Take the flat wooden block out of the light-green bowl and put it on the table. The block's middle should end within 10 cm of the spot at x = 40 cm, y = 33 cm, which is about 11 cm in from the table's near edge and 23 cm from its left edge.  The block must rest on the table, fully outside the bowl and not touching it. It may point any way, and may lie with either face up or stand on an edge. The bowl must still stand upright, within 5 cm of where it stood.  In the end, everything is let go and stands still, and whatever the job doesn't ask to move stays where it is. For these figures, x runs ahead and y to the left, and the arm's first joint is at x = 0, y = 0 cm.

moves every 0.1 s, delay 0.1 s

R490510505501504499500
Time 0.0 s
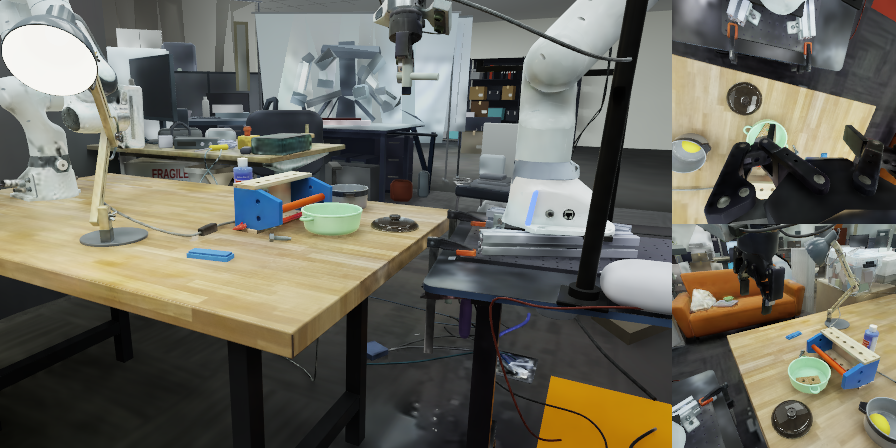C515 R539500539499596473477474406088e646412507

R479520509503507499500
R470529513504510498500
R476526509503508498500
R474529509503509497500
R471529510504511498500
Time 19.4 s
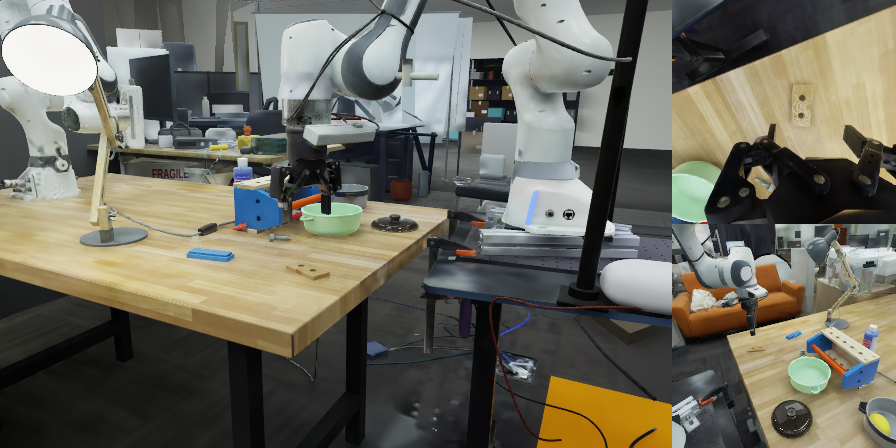C515 R488560476500600500426500433088e571416502

hold
hold
hold
hold
hold
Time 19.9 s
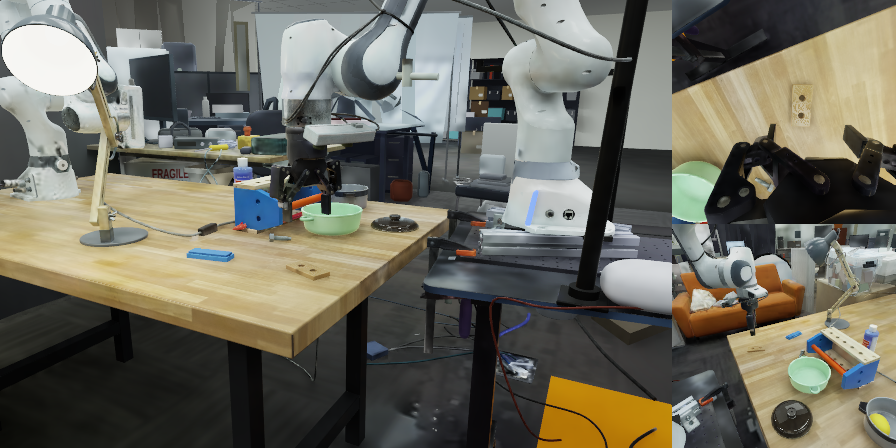C515 R488560476500600500426500433088e571416502

done
